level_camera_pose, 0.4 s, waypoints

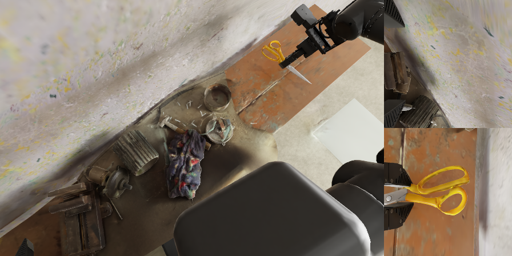R 387 752 519, -21 97 13, 73 7 68, 26. L -422 533 -93, -6 59 80, 100 -2 9, 108. Camera 839, 0 95 30, 100 0 0
R597688380479597513573507568026 L394633227494559580600498509108

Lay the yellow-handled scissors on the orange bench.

R596692381480598509573509568000
